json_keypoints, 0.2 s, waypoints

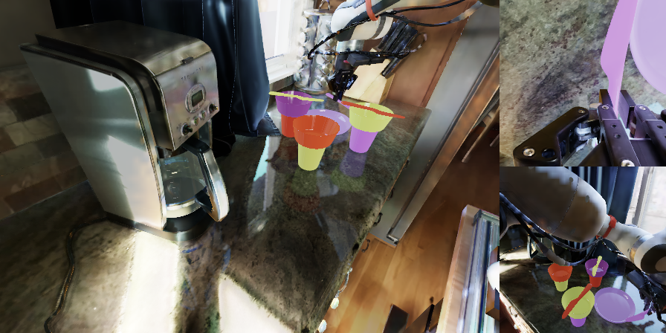R 617 -397 63, -2 1 -100, 43 90 0, 15. Camera 270 537 428, 52 -60 -61, -75 -66 1
{"arm": {"points": [618.7, -398.0, 183.0, 609.1, -412.8, 63.0, 624.1, -381.5, 63.0]}}

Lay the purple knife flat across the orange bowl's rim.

{"arm": {"points": [617.8, -395.7, 186.1, 611.3, -403.8, 66.1, 620.0, -385.8, 66.1]}}
